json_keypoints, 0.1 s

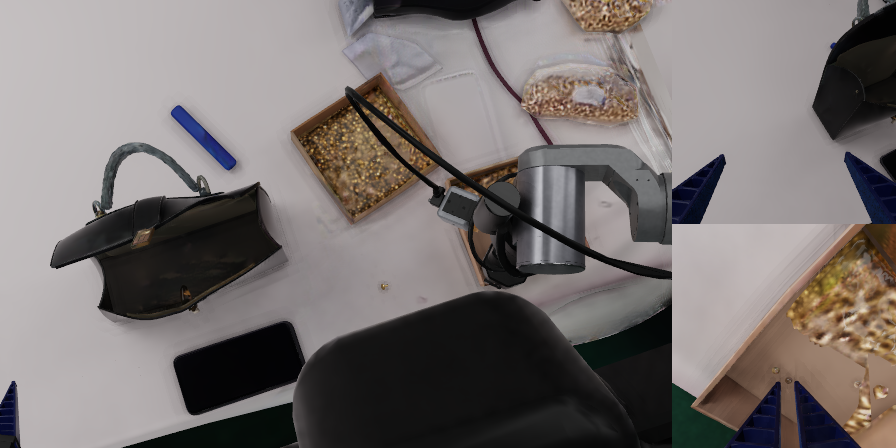R 201 -244 16, 0 1 -100, 70 -72 -1, 14. L 240 408 198, 74 -33 -59, -40 -92 2, 103. Camera 140 18 1096, 15 -5 -99, -32 -95 0
{"right": {"points": [201.1, -244.7, 135.8, 189.2, -231.8, 15.9, 212.7, -256.1, 15.7]}, "left": {"points": [150.8, 447.6, 268.5, 215.1, 351.4, 199.0, 264.0, 464.7, 197.1]}}

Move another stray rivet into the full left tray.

{"right": {"points": [201.9, -245.8, 133.0, 190.8, -234.1, 13.1, 212.4, -256.4, 12.9]}}
